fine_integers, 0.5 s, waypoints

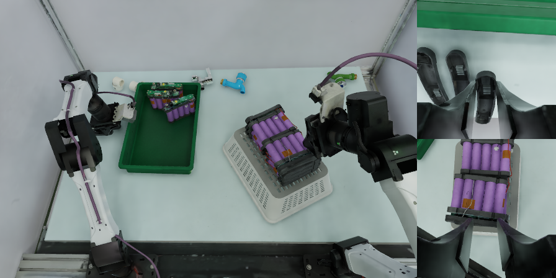R 246 -205 297, 67 40 -62, 51 -86 0, 31. L 458 423 47, 4 -22 -97, -100 -1 -3, 25. Camera -177 4 963, 54 6 -84, 2 -100 -6
24579,-20549,29727,-25444,-7023,-12254,3112,45806,42289,4722,21239,-21143,2752,2468

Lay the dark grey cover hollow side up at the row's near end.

28808,-24116,25324,-27405,-7143,-9504,0,45324,41518,2964,20935,-20935,2405,0
